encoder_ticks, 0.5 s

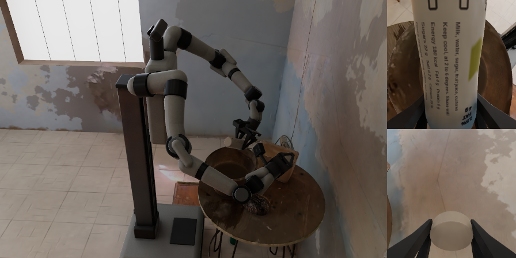R joints -14 46 2 -65 4 -68 -38, 577 -327 354, 66 75 -1, 37 -31 88, 40. L joints -56 16 -68 -83 5 1 -76, 409 -120 248, -44 -37 -82, -66 75 2, 45. Torso joints 709. Base. Camera 304 -1325 1150, -7 82 -56, 100 9 0
1894,2568,2073,1307,2092,1276,1613,40,1411,2227,1273,1102,2102,2059,1184,45,709,0,0,2048

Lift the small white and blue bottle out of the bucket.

1894,2568,2073,1307,2092,1276,1613,37,1459,2285,1338,1093,2249,2115,1184,0,709,0,0,2048
